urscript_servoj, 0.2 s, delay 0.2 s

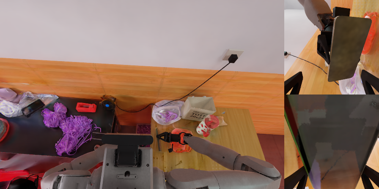R joints -36 -85 86 119 67 22 -29, 309 -189 99, 13 94 -33, -12 34 93, 79. L joints 1 43 -56 -117 -69 -22 -15, 270 -100 121, 14 -98 10, -1 -10 -99, 89. Camera 27 -42 1232, 49 -1 -87, 1 -100 2
servoj([-0.6290, -1.4803, 1.4988, 2.0856, 1.1741, 0.3780, -0.5112]) # right
rq_move(32) # right
servoj([0.0088, 0.7452, -0.9753, -2.0484, -1.2080, -0.3829, -0.2647]) # left
rq_move(4) # left

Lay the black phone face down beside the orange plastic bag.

servoj([-0.6117, -1.4760, 1.5104, 2.0418, 1.1033, 0.3758, -0.6489]) # right
rq_move(67) # right
servoj([0.0177, 0.6944, -0.9944, -2.0352, -1.2292, -0.3693, -0.2374]) # left
rq_move(0) # left
